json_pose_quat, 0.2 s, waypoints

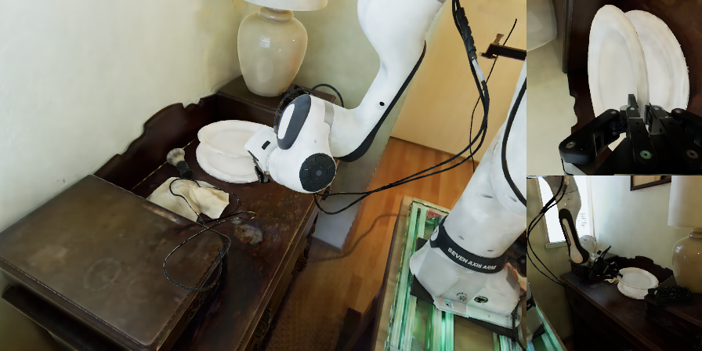R 515 -65 101, 61 -60 -52, -33 40 -86, 11. Camera 238 561 605, 28 -71 -64, -89 -44 10
{"arm": {"position": [0.515, -0.065, 0.101], "rotation": [0.204, -0.316, 0.811, -0.448], "gripper": 0.011}}

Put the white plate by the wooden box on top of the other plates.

{"arm": {"position": [0.527, -0.072, 0.067], "rotation": [0.216, -0.314, 0.808, -0.450], "gripper": 0.000}}
